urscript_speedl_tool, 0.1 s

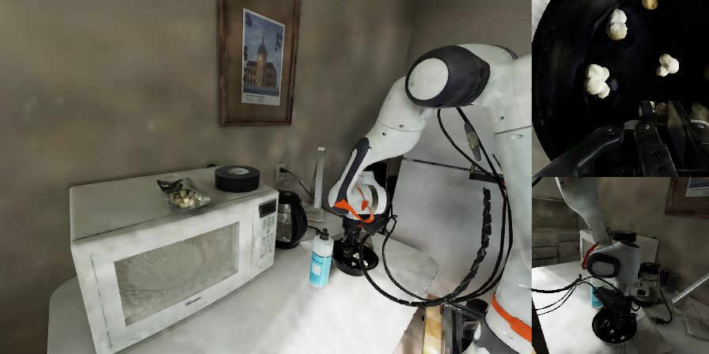R 353 537 742, 2 100 -1, -73 0 -69, 17. Camera 573, 2 30 95, 100 -5 0

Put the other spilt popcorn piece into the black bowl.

speedl(in_tool([0.000, 0.000, 0.000, 0.00, 0.00, 0.00]), a=5)
rq_move(205)
